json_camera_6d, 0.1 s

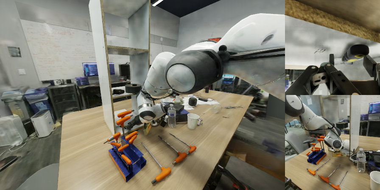R -124 252 784, -74 48 46, -39 26 -89, 55. Camera 501, -1 -96 -28
{"arm": {"position": [-0.124, 0.252, 0.784], "rotation": [0.544, 0.839, 0.006, -0.386, 0.257, -0.886], "gripper": 0.055}}

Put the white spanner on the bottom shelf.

{"arm": {"position": [-0.089, 0.228, 0.762], "rotation": [0.542, 0.840, 0.011, -0.385, 0.260, -0.886], "gripper": 0.055}}
